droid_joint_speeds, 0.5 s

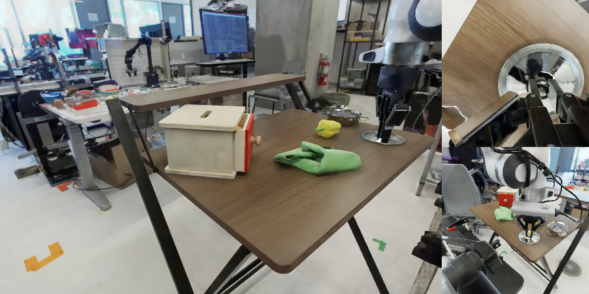R joints -22 32 5 -128 -7 160 -46, 514 -150 18, 0 0 -100, -57 82 0, 17. Camera 352 568 248, 69 -61 -39, -67 -74 -4

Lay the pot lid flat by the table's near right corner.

[-0.01, 0.00, 0.00, 0.00, 0.00, 0.01, 0.00, 0.36]
